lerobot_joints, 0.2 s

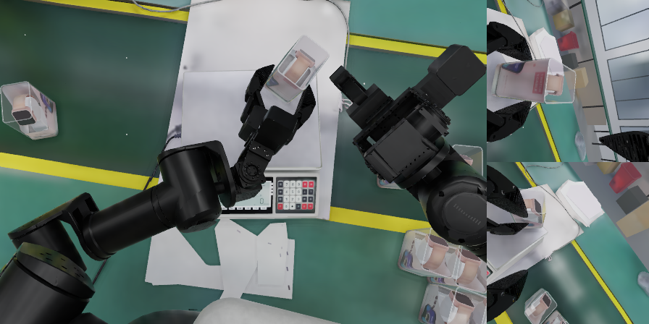R joints 93 -147 -92 -114 -145 -9 -72, 506 23 298, 50 21 -84, -15 -94 -32, 92. L joints -1 25 -28 -126 27 38 48, 518 158 203, 95 11 -30, 5 -98 -19, 70. Camera 177 69 1008, 18 10 -98, 49 -87 0
{"right_j1.pos": 93.3, "right_j2.pos": -147.3, "right_j3.pos": -91.7, "right_j4.pos": -114.1, "right_j5.pos": -145.5, "right_j6.pos": -9.0, "right_j7.pos": -72.4, "right_grip.pos": 100, "left_j1.pos": -0.9, "left_j2.pos": 25.4, "left_j3.pos": -28.2, "left_j4.pos": -126.0, "left_j5.pos": 27.5, "left_j6.pos": 38.3, "left_j7.pos": 47.6, "left_grip.pos": 76}

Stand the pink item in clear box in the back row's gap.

{"right_j1.pos": 93.3, "right_j2.pos": -147.3, "right_j3.pos": -91.7, "right_j4.pos": -114.1, "right_j5.pos": -145.5, "right_j6.pos": -9.0, "right_j7.pos": -72.4, "right_grip.pos": 100, "left_j1.pos": -7.0, "left_j2.pos": 22.5, "left_j3.pos": -39.5, "left_j4.pos": -122.2, "left_j5.pos": 23.9, "left_j6.pos": 38.1, "left_j7.pos": 53.9, "left_grip.pos": 32}
